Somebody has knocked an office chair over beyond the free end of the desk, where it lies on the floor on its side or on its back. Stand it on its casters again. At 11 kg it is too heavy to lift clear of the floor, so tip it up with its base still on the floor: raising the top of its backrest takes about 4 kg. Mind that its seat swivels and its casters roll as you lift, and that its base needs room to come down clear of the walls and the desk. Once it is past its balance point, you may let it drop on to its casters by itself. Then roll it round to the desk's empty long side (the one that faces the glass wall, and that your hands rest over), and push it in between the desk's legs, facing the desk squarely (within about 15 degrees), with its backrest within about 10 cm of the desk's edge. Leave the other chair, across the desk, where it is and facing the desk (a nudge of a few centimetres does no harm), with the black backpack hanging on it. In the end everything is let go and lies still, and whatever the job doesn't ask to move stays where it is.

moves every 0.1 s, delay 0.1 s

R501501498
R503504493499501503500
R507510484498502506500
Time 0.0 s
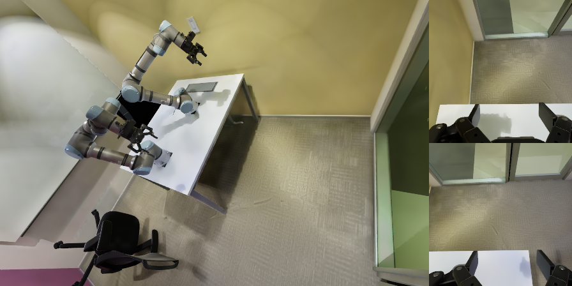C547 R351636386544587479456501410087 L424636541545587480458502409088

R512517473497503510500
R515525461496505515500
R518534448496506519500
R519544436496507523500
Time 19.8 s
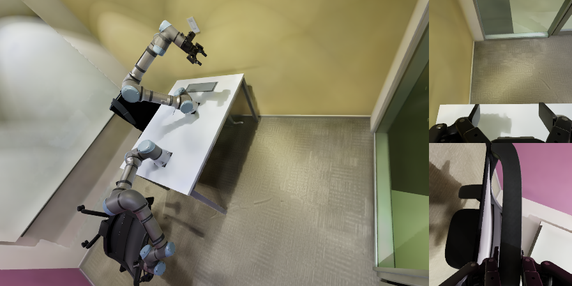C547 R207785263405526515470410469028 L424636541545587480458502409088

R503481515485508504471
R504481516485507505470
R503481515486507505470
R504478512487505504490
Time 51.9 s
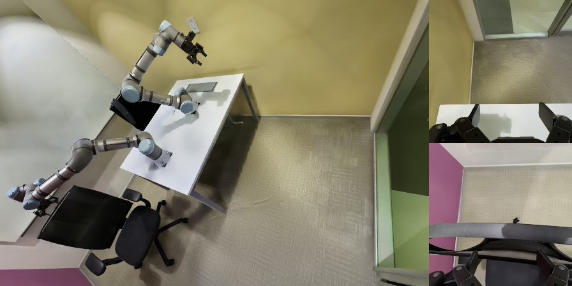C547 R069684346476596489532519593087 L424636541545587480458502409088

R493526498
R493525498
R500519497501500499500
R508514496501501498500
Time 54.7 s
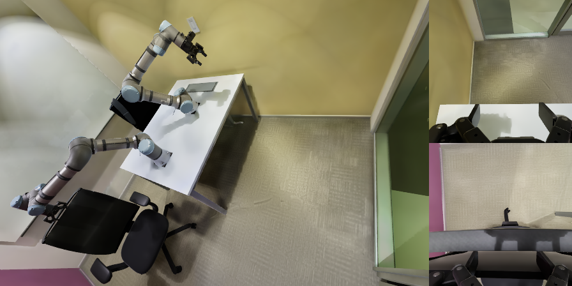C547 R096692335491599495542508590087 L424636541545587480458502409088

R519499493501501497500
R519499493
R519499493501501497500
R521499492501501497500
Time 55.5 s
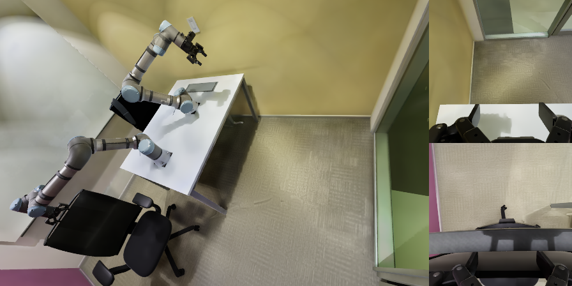C547 R106692332495600498544504590087 L424636541545587480458502409088

R525499491501501497500
R519499493
R519500493
R519500493
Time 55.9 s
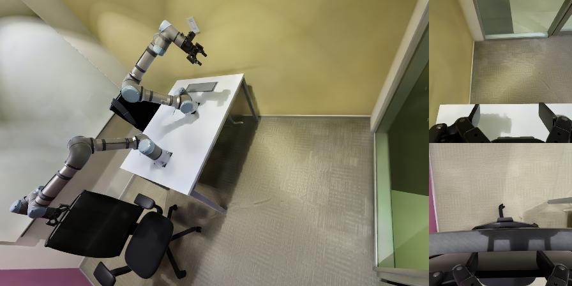C547 R111692330497600499544502590087 L424636541545587480458502409088

R520500492501501499500
R522499490
R524499490
R524499490501501498500
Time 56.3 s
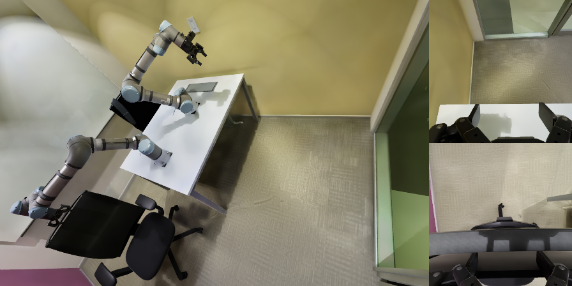C547 R116692328498600500545501589087 L424636541545587480458502409088

R524499490
R524499490
R519499492
R519499492
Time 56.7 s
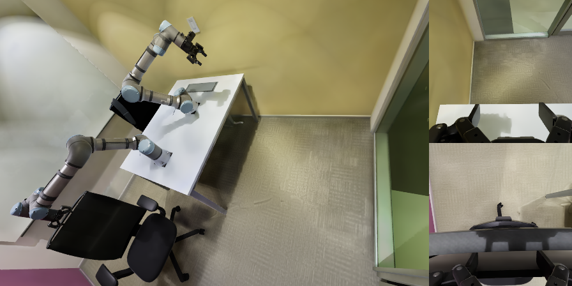C547 R121692326499600500545500589087 L424636541545587480458502409088

R519499492
R520499491
R522499490
R523499490
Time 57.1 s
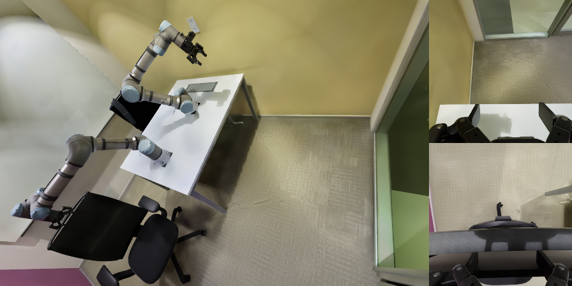C547 R126692324500600501546500589087 L424636541545587480458502409088

R523499490500501500500
R523499490
R523499490
R518499492
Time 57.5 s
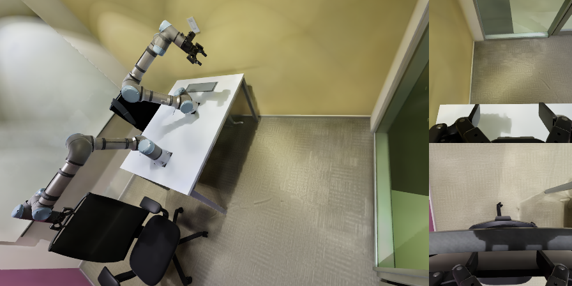C547 R131692322500600501546499589087 L424636541545587480458502409088

R518499492
R519499491
R520499491
R522500490
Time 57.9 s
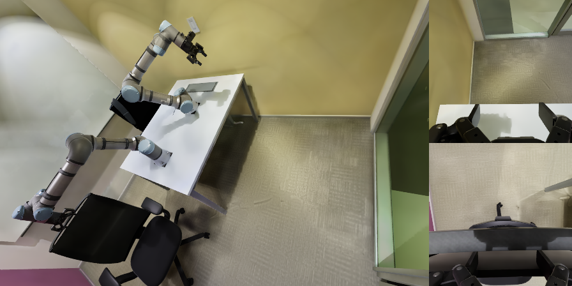C547 R136692320500600501546499589087 L424636541545587480458502409088

R523500489499501499500
R523500489
R524499489
R524499489
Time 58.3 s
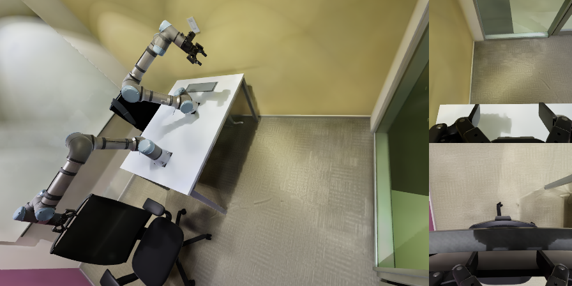C547 R141692318500600501547499588087 L424636541545587480458502409088

R518499492
R518499492
R518499492
R520499491
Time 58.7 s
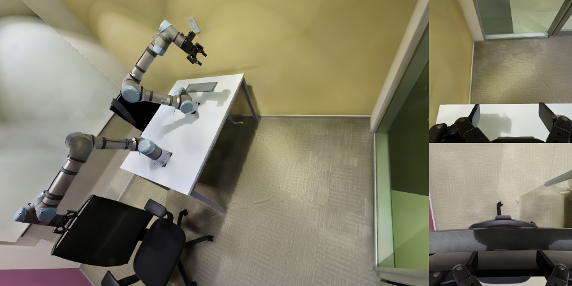C547 R146692316501600500547500588087 L424636541545587480458502409088

R522499489
R523499489500501500500
R523499489
R523500489
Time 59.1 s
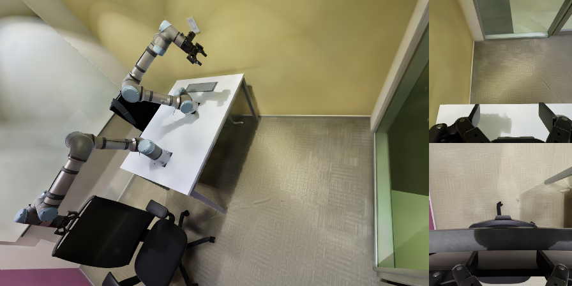C547 R150692314501600500547499588087 L424636541545587480458502409088

R523499489
R518500491
R518499491
R519499491
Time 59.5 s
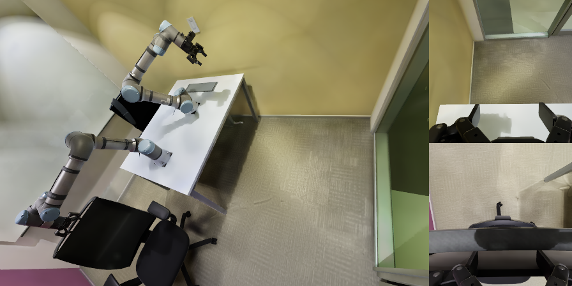C547 R156692311500600501548499588087 L424636541545587480458502409088

R520499491
R522499490
R523499489
R523499489
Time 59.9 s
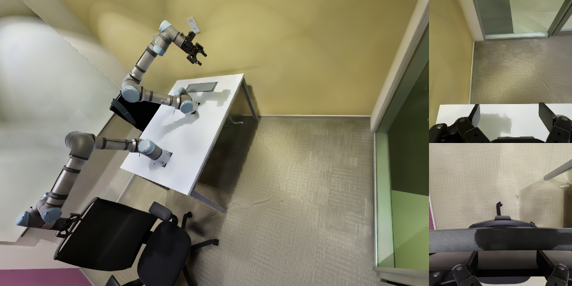C547 R160692309500600501548499588087 L424636541545587480458502409088

R523500489
R524500489
R518500491
R518500491
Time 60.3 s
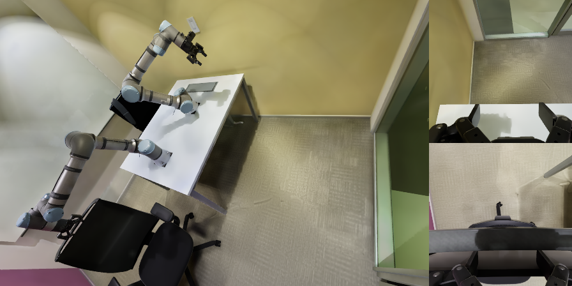C547 R165692307500600501548499588087 L424636541545587480458502409088

R518499491
R520499491
R522499490500501500500
R523499489
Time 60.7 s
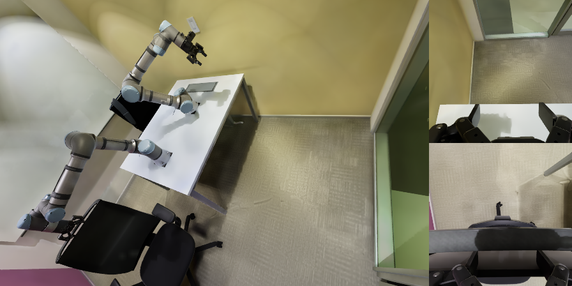C547 R170692305500600501548499588087 L424636541545587480458502409088

R523499489
R523499488
R523499488
R518499491
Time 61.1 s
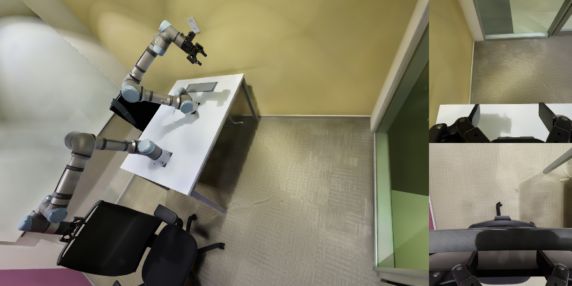C547 R175692302500600501548499588087 L424636541545587480458502409088

R518500491
R518500491
R520500490
R522499489
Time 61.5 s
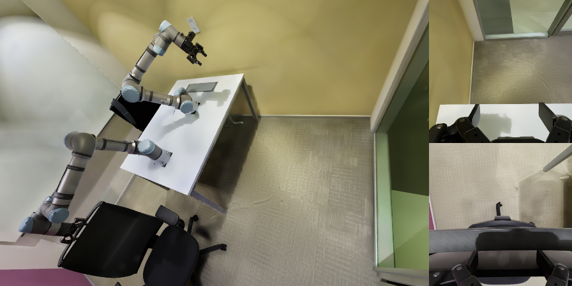C547 R179692300500600501548499588087 L424636541545587480458502409088

R523499489
R523499489
R523499489
R523499489
